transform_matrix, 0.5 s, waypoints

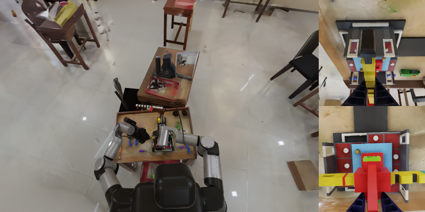R 412 -5 154, 27 1 -96, 0 -100 -1, 20. L 433 107 151, 0 -48 -88, 100 0 -1, 10. Camera 51 19 1338, 50 -1 -87, -4 -100 -2
right matrix: 0.963 0.000 0.269 0.412 -0.003 -1.000 0.008 -0.005 0.269 -0.009 -0.963 0.154; gripper: 0.020
left matrix: -0.006 1.000 -0.003 0.433 0.877 0.004 -0.480 0.107 -0.480 -0.006 -0.877 0.151; gripper: 0.010

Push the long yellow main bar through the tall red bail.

right matrix: 0.963 -0.002 0.268 0.412 -0.004 -1.000 0.008 -0.005 0.268 -0.009 -0.963 0.154; gripper: 0.000
left matrix: -0.004 1.000 -0.002 0.434 0.876 0.003 -0.482 0.095 -0.482 -0.004 -0.876 0.151; gripper: 0.000
